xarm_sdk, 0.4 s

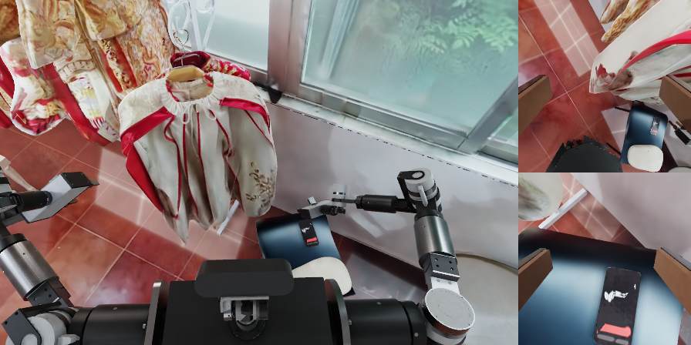R 601 -270 188, 48 29 -83, 38 -92 -10, 74. L 365 473 774, 58 -2 -81, 48 -79 37, 74. Camera -101 -18 1558, 56 -2 -83, -2 -100 1
right.set_servo_cartesian([601.0, -270.0, 188.1, -172.8, -33.3, 18.4])
right.set_gripper_position(847)
left.set_servo_cartesian([364.7, 472.8, 774.3, 155.5, -26.8, 42.9])
left.set_gripper_position(850)

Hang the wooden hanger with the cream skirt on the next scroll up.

right.set_servo_cartesian([621.4, -252.0, 283.8, -167.3, -45.1, 24.0])
right.set_gripper_position(850)
